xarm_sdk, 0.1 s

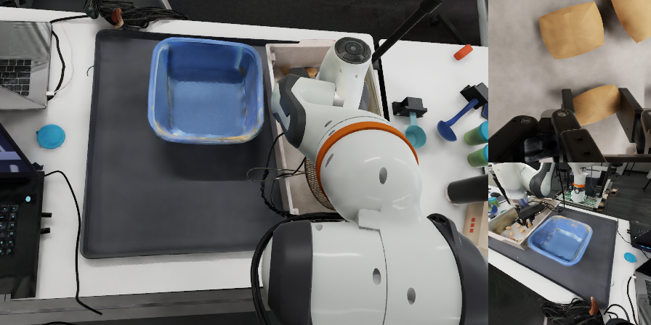R 624 -148 23, -3 -14 -99, 98 -21 0, 36. Camera 299 200 855, 23 -16 -96, -3 -99 16
arm.set_servo_cartesian([624.0, -147.8, 23.5, -180.0, 8.4, 78.1])
arm.set_gripper_position(349)

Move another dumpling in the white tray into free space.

arm.set_gripper_position(471)
